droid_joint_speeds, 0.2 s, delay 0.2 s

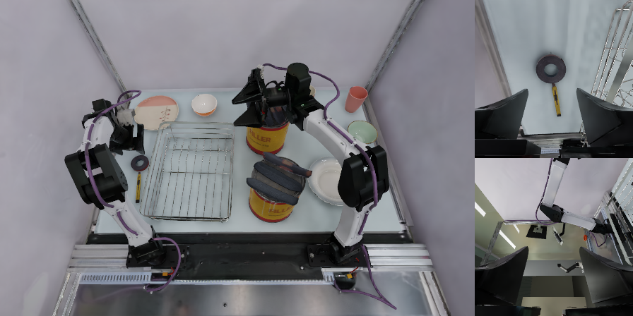R joints 24 106 92 14 -75 91, 323 26 384, -15 99 0, -3 0 -100, 87. L joints 21 110 87 -49 9 20, 377 440 102, 35 -3 -94, 0 -100 3, 83. Camera -176 11 953, 52 2 -86, 0 -100 -2

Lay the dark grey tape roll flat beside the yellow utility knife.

[0.00, 0.00, 0.00, 0.00, 0.00, 0.00, 0.00, -0.01, 0.01, 0.01, 0.00, 0.00, -0.01, 0.05]
